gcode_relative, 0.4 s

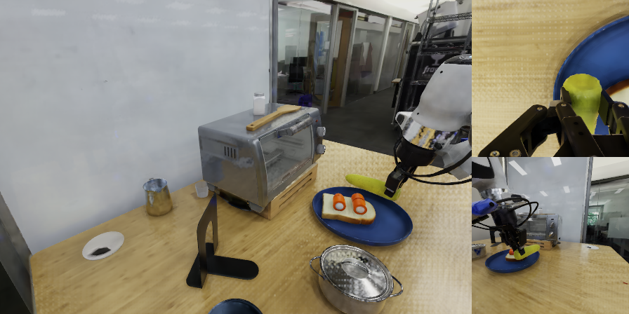R 394 -143 74, 19 -18 -97, 14 98 -16, 33. Camera 307 530 422, 66 -63 -41, -70 -71 -3

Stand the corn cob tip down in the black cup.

G91 G1 X6.5 Y70.7 Z60.5 A6.9 B6.4 C-6.1 S0.0
